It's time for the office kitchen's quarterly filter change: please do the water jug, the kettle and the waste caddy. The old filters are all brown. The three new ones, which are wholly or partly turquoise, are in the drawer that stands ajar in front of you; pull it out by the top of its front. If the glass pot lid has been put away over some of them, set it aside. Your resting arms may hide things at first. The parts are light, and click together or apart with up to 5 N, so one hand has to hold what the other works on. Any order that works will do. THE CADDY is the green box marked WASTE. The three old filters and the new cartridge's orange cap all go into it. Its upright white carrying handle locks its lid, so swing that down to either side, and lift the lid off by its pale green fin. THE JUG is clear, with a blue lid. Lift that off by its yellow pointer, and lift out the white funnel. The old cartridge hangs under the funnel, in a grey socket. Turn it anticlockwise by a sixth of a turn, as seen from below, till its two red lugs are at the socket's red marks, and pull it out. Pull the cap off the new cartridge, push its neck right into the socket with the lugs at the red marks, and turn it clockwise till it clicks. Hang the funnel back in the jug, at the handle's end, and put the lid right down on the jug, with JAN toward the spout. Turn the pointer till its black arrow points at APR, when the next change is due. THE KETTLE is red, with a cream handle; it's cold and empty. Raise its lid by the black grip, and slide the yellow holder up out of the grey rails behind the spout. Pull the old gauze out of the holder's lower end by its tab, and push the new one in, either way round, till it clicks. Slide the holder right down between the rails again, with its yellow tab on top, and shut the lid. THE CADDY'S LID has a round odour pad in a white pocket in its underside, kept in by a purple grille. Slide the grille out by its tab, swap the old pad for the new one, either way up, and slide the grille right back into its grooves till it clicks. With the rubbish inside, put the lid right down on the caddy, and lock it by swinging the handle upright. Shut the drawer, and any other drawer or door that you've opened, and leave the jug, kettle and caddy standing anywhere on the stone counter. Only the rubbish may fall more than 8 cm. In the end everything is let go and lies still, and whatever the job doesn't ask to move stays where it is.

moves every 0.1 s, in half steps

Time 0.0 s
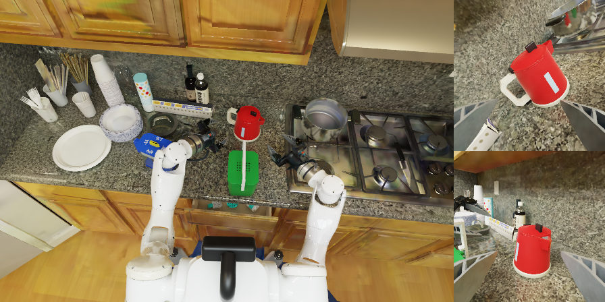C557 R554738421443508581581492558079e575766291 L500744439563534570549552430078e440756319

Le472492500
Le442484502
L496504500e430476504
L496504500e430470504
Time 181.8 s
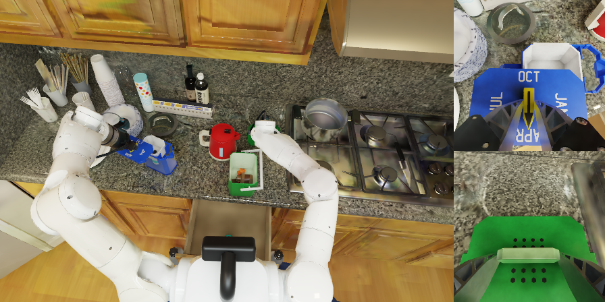C557 R550773456514578561599492487064e575696342 L409737409519591537589500454012e414647309

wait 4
L523500508
L548500515502498501490
L561502518
L557502514
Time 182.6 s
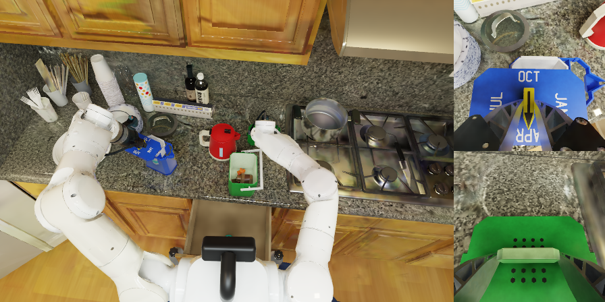C557 R550773456514578561599492487064e575696342 L418736413519590538589501455012e417646310

L534502511
L528504506
L525504507
L527504508
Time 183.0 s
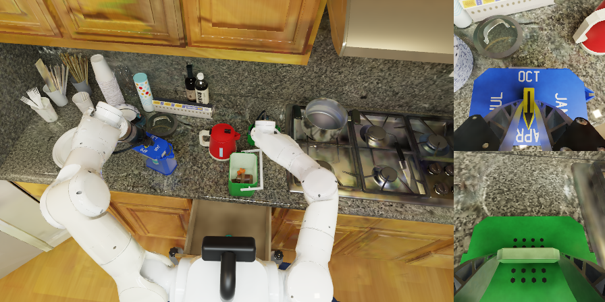C557 R550773456514578561599492487064e575696342 L424736415519590538589501455012e419646311

L521504506
L518504504501500498490
L510502502
L506508500
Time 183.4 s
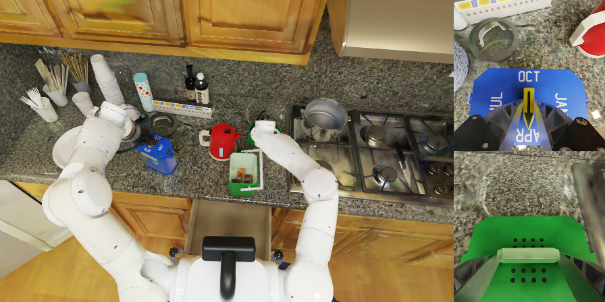C557 R550773456514578561599492487064e575696342 L427737415519590539589500455012e420645312

L506512502
L508514503
L508514503
L506510500
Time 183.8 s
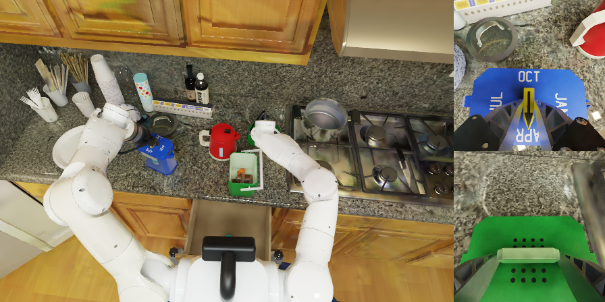C557 R550773456514578561599492487064e575696342 L428739416519590539589500455012e420646312

L503504499
hold
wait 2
L499508502
L499514502
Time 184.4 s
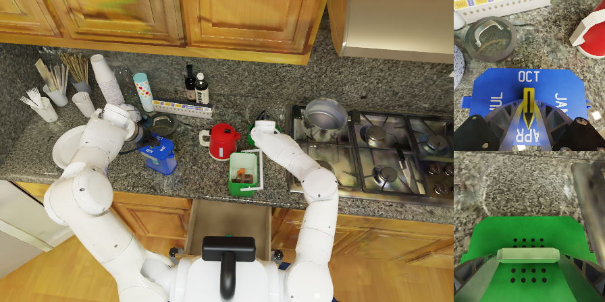C557 R550773456514578561599492487064e575696342 L428740416519590539589500455012e420646313

L500514500
L501514498
L500514500
L501514498
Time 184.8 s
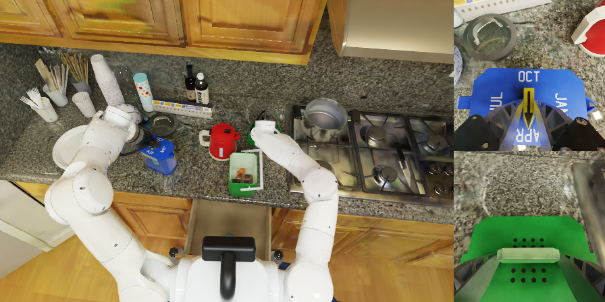C557 R550773456514578561599492487064e575696342 L428742416519590539589501455012e420647313

L501508498
L501504498
L501504498
L501506498
L501504498
L501504498
L501504498
L501504498
L501504498
L501504498
L501504498
L501504498
L501504498
R500474500 L501504498500500500523
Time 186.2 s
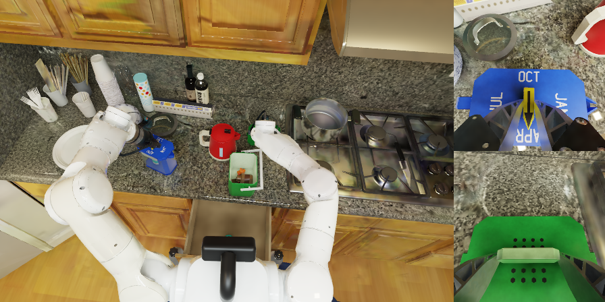C557 R550773456514578561599491487064e576695341 L428742416519590539589501455014e420647313

R500448500 L501504498500500500523
R499418497501498513490 L494478487500500500517
R495404492502496529490 L484450479
R495408483503496537490 L494420475504506500500
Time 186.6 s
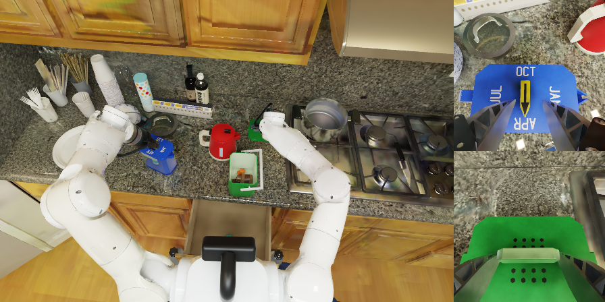C557 R550759453503580560599504489064e583690338 L428737412520590538588500453033e419645310

R490418475503496539490e575492459 L509408469508514496500
R489436472502496535490e562502463 L530424475510518495500
R486446476503496531490 L547444483510518495500
R487456478501496526490 L555460484508518495500
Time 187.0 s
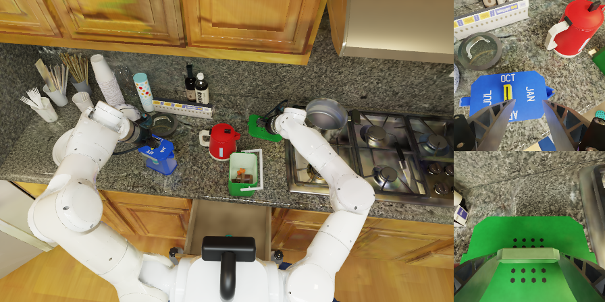C557 R548749448483578560596527491064e595689331 L435725407528587540582499443033e419641302

R489454477501496526490 L558462487510518495500
R490450475502496529490 L562466487510520495500
R493456478504498525490 L557472489508518495500
R492456480503498527490 L557472489508518495500
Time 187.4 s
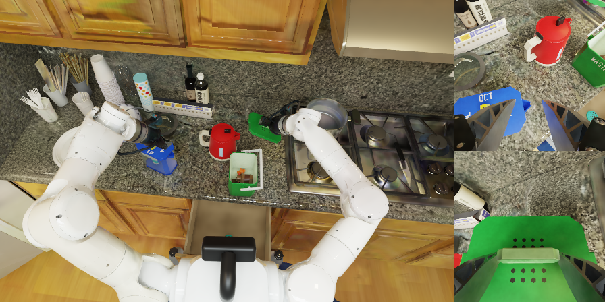C557 R547741442468573560589545493064e602690325 L448720405537584540574500432033e418640298

R488454474502496530490 L562470489508520495500
R495462479502496524490 L553474490508516495500e489502490
R495466479502496524490 L552476491508516495500e486504491
R490462475502496530490 L562472489509520493500
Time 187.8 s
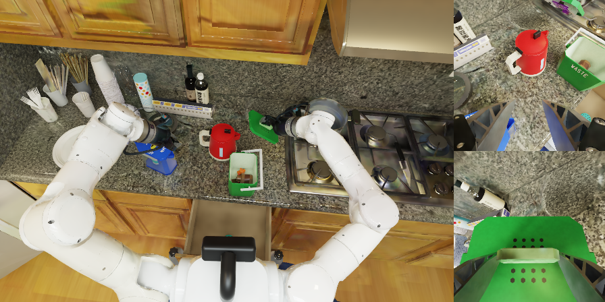C557 R545734437452565559579561496064e608691319 L460716402546580539564501423033e417640296

R496468482502498524490 L550476493508516495500
R495468483501498526490 L548478492508516496500
R489464477501496532490 L557474489510518495500
R499472485501498522490 L544478491508514496500
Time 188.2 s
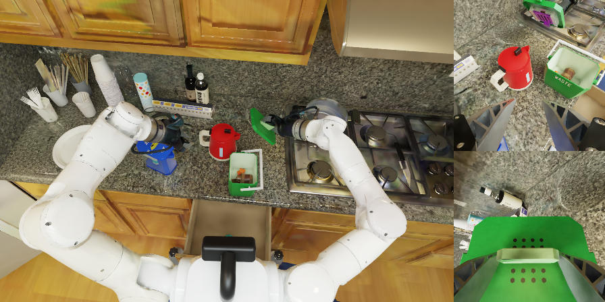C557 R544729433440555558566575497064e612694314 L471712400554576537554503416033e417640296

R497474484502496524490 L544480491506514496500
R491464478502494535490e516528478 L557474491508518495500
R500468477501496539490 L564472489508520495500
R498468478500496540490 L562476489508520495500
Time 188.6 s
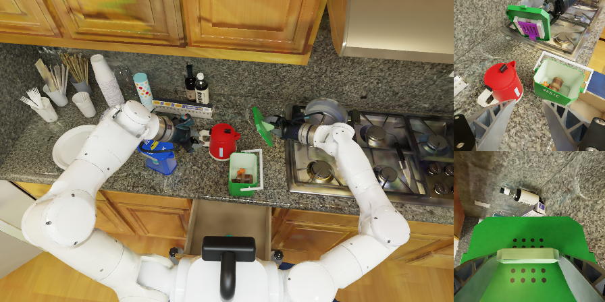C557 R542723428426539555546589500064e615698310 L482707397561572533543505410033e417640297

R496470477501496539490 L559476490508518495500
R499474478501496539490 L557476491508516496500
R498476478501496539490 L554478492508516496500
R498478478499496538490 L551482493508516496500
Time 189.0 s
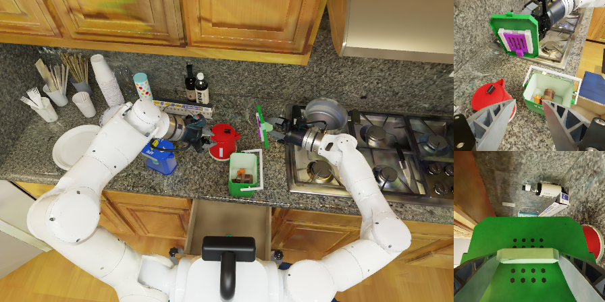C557 R541718423416516552519598501064e617703306 L494703395568568529532509406033e419640300

R497480473499496538490 L549486495506514496500
R495480473501496539490 L549484495506514496500
R493484472501496539490 L544492497505512498500
R491484471501496539490 L540500500505508498500
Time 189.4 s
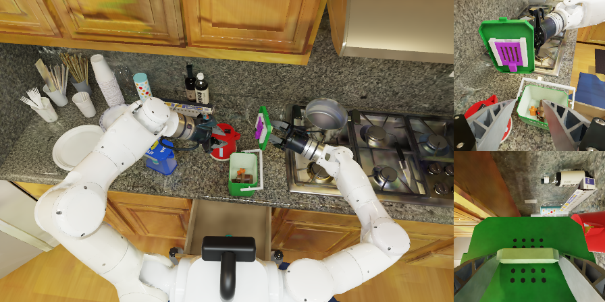C557 R540715418414492550491600501064e618707304 L503702394572565525523511403033e421640303

R490486469499494538490 L538504501505508498500e503508520
R491486467499494538490 L538504501505510498500e504508523
R490486469501496539490 L533506504503506497500
R486488467501496539490 L525508507503504499500
